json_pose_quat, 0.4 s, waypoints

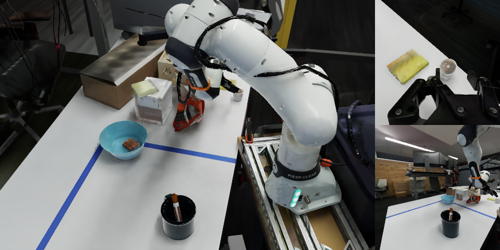R 556 48 89, 32 -69 -65, -90 -43 1, 56. Camera -671 390 987, 74 -9 -66, -12 -99 0
{"arm": {"position": [0.556, 0.048, 0.089], "rotation": [0.226, 0.768, -0.485, 0.352], "gripper": 0.056}}

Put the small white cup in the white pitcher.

{"arm": {"position": [0.570, 0.026, 0.065], "rotation": [0.229, 0.763, -0.487, 0.358], "gripper": 0.057}}
